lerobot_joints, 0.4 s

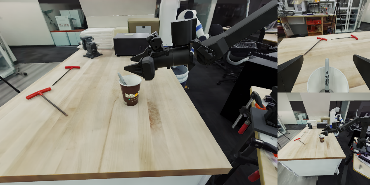R joints 22 106 65 30 0 0, 511 210 174, 91 38 -19, 38 -92 0, 86. Camera 255 547 334, 46 -69 -56, -84 -55 -1
{"j1.pos": 22.3, "j2.pos": 105.9, "j3.pos": 65.0, "j4.pos": 29.8, "j5.pos": -0.2, "j6.pos": 0.0, "grip.pos": 100}

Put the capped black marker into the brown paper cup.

{"j1.pos": 22.3, "j2.pos": 100.2, "j3.pos": 62.3, "j4.pos": 26.7, "j5.pos": -0.2, "j6.pos": 0.0, "grip.pos": 100}
